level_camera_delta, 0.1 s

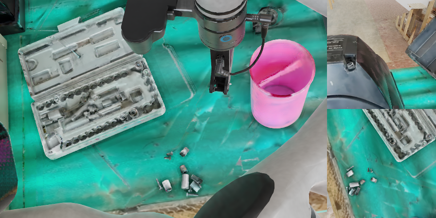R 4 655 319, 0 100 0, 19 0 98, 6. L -475 482 507, 4 57 82, 100 0 -6, 62. Camera 850, -12 91 39, 99 13 0

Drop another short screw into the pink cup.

R555499521500502499495
